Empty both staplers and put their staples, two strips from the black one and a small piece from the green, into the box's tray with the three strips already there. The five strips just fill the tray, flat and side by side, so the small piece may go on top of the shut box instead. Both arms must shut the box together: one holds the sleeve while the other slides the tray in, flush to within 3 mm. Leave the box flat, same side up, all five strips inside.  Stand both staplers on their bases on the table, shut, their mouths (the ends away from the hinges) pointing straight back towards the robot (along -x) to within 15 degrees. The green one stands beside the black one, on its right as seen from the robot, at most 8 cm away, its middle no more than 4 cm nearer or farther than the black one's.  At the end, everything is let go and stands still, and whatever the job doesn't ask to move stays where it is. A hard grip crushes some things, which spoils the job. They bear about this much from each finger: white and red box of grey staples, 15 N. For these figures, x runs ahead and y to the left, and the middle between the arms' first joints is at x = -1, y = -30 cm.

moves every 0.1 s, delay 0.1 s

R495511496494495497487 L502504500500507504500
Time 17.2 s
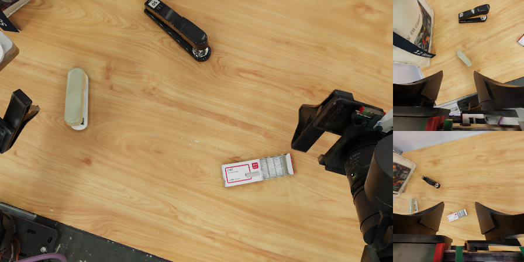C580 R549641281503554584594527479083 L439640291542569559572513432082

R490523492488490495487 L503508500500514508500
R486533489483486492478 L505512500500520511500
R483536487480484491486 L506512500501524513500
R481533487481482490477 L508511498502526513495
R481528488482481491486 L509510498502527512495
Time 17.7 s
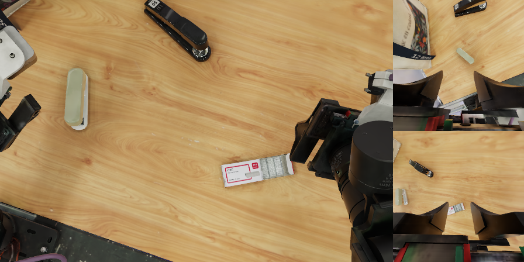C580 R546652278499569573597518484056 L439644292542575551560519423082

R482525489483481491478 L508509498502527512495
R482526489482481491487 L508509498501527512500
R482527489482481491478 L508509498501528512500
R482527488482480491486 L509507498502528511500
R483528487481481491479 L508505499503528511500
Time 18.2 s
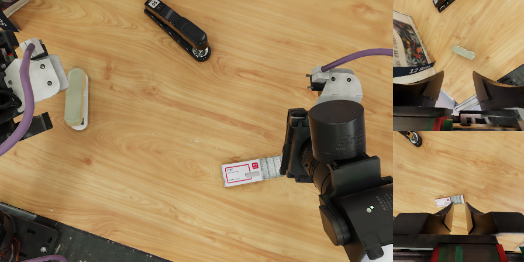C580 R540666274494585552600507500024 L441650291541583537531526409077

R483527487481481491488 L509504499503528511500
R487516491487485494493 L508505500502527511495
R492506494493490497500 L507505501502527512495
R497496497498494499500 L505504502503526512494
R497493501500496500500 L505502503504526513500
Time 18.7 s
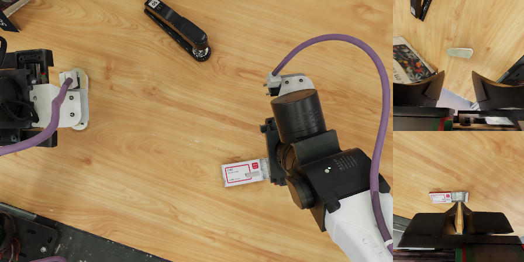C580 R536676270494594534599501515006 L443656290538589524497527404072

R497492502501496500500 L504502503504526513500
R497492502501497500500 L504502503503525513500
R497493502 L503504503503525513500
R497494502 L503504503503525513500
R498497500 L503504503503525513495
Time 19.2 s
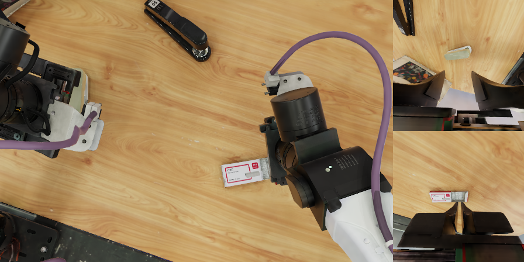C580 R536675270494594534598500517006 L445661290529594514465525410070

R499498500 L502504503502525513495
L502504503502525514495
L502504503502525514500
L503504503502526514500
L502504503501525514500
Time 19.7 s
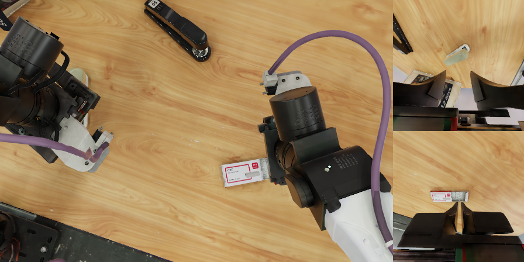C580 R536675270494594534598500518006 L447666291517598508436518425065

L501500503501518510500
L500499503501517509500
L501499503502517509500
L502500503501516509500
L502502502501517510495
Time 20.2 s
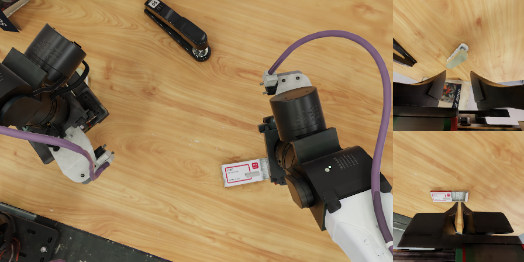C580 R536675270494594534598500518006 L448669291507600507419510442065

L501502502500517510495
L501501503501517509500
L500499502500512507500
L499497502500508505500
L499496501500504503500
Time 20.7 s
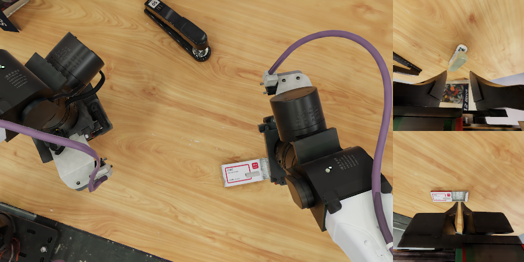C580 R536674270493594534598500518006 L449671291499600507410502456060

L499495501500503502500
L500495500
L500496500
L500496500
L499497499
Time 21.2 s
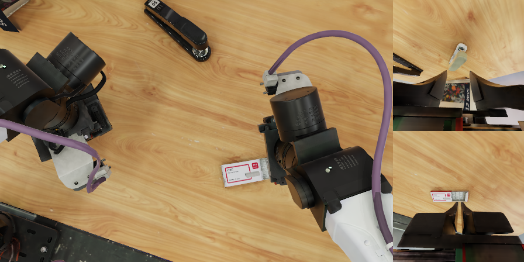C580 R536674270493594534598500518006 L449671292498600508409501459060

L499498499
L499499498
L500500499
hold
hold
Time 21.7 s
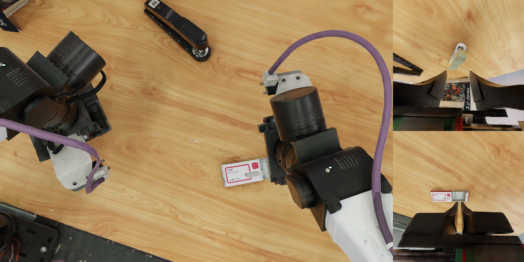C580 R536674270493594534598500518006 L448670292497600507409500459060

hold
L500509500
L499517499
L499522499
L498521498
L500519499
L501517500
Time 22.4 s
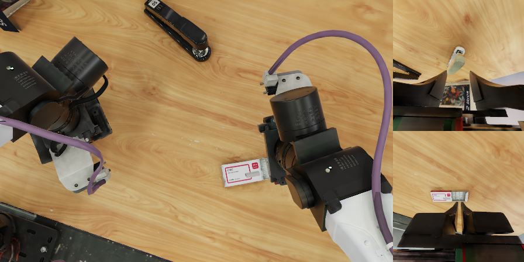C580 R536674270493594534598500518006 L448674291496600506409498459060

L500517500
L499517499
L499516500
L499516499
L499516499
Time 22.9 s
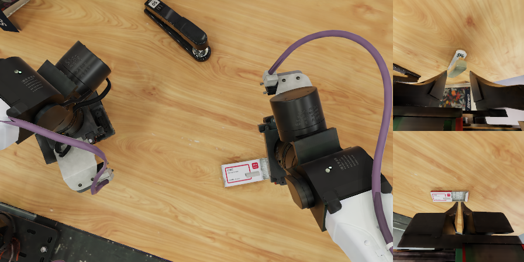C580 R536674270493594534598500518006 L448678291496600506409499460060

L499513499
L499510499
L499508499
L498507498
L498506498
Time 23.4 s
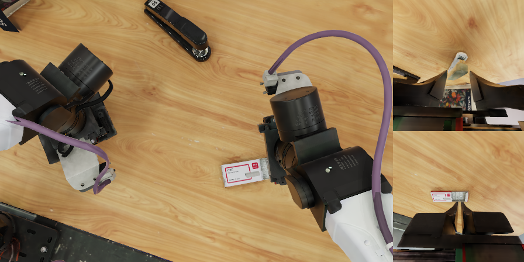C580 R536674270493594534598500518006 L448680291496600507409499460060

L499504499
hold
hold
hold
hold
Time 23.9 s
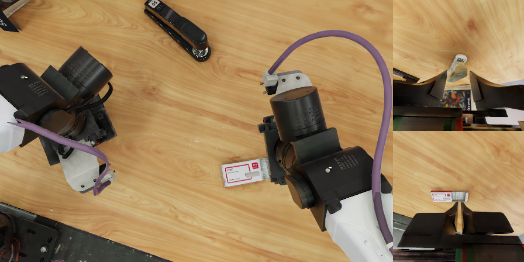C580 R536674270493594534598500518006 L448681291497600507409500460060

hold
L499500499499500500460
L499500499499500500460
L499500499499500500470
L500500499500501500491
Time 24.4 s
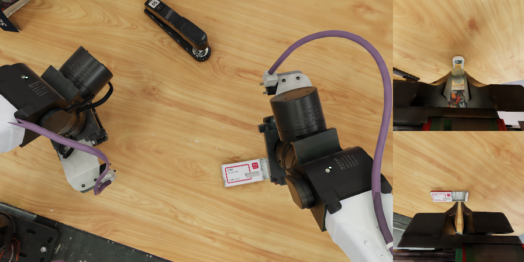C580 R536674270493594534598500518006 L448681292497600508409500460028

L500499499500501500491
L500499499500501500491
L499486499495494497490
L498474498491488494490
L499462498487482491490
L500455498485479489490
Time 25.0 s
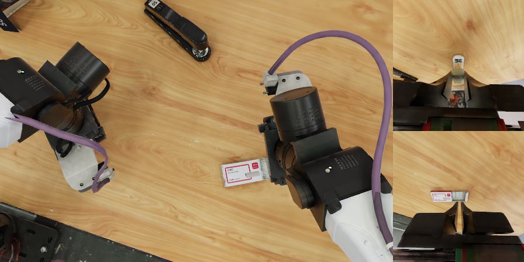C580 R536674270493594534598500518006 L448679291498600503410499455028

L499457495485478488490
L496462490484478487490
L494467488483478486490
L494467489484478484490
L496466491486478483490
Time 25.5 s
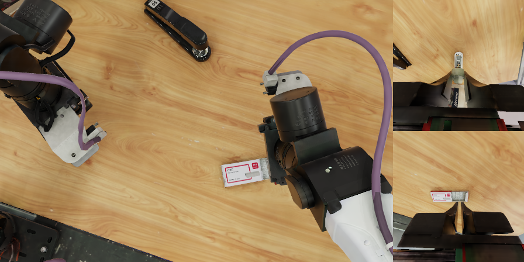C580 R536674270493594534598500518006 L445666292513599490425503434028

L498465492487479482490
R500510500 L499464493487479482490
R500520500500501500500 L500462494488479481490
R500519500 L500461494488478481490
R499513501 L501463494487478481490
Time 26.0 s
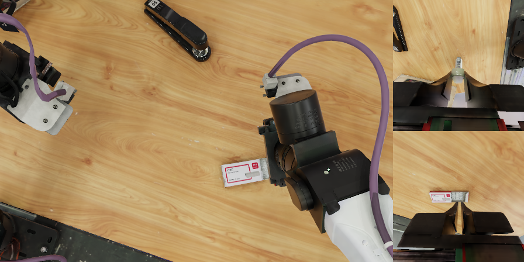C580 R536677270493594534598500518006 L441655293533593483446504416028

R498507504 L505472493491483488490
R498506503 L510481493495487495490
R499506501 L514492493500492506490
R499507500 L515498494504494513490
R499506499 L512503497509496519490
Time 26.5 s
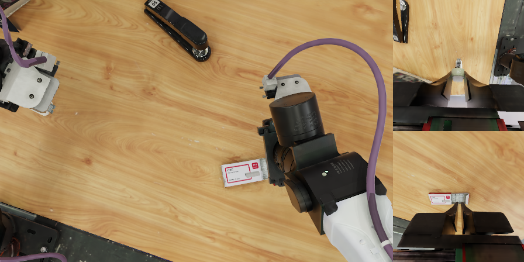C580 R536678270493593535598500518006 L441650291540590482460499408028

R499504499 L506507501511495523490
L502510503513493525490
L501511506514493526490
L500511507515493526490
L499510508515493526490
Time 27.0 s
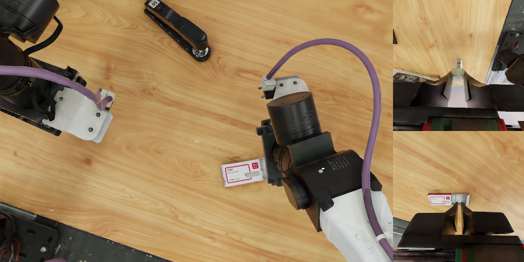C580 R535679270493594534598501518006 L446654287513599490458496409028

L498512510512492521490
L497512509510492515490
L496510509508493509490
L496505508507495505490
L498504507506496504490
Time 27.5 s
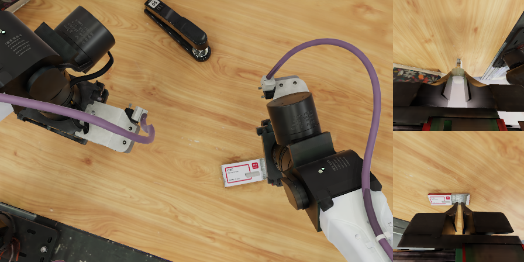C580 R535679270493594534598501518006 L447659288493600499461497408028

L500506506505497503490
L501508505504498504490
L501508505504498504490
L500505505504499503490
L500502505504499502490
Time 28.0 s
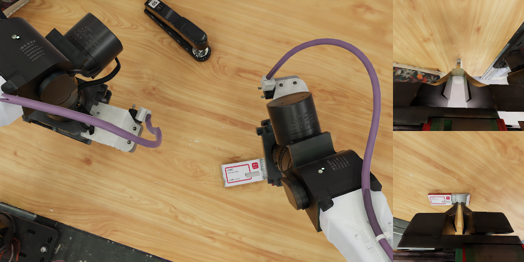C580 R535679270493594534598501518006 L447662288489599501463497407028

L499500505504499501490
L499499504503499501490
L499499504503499501490
L499498504503499501490
L500498503
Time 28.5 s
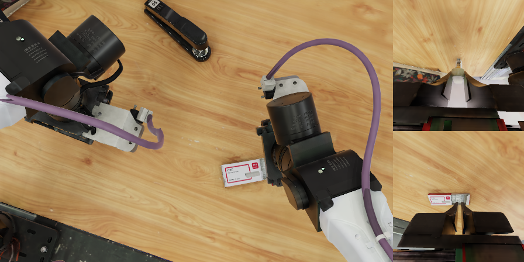C580 R535679270493594534598501518006 L447663288488599503463498407028

L500499502
hold
hold
hold
hold
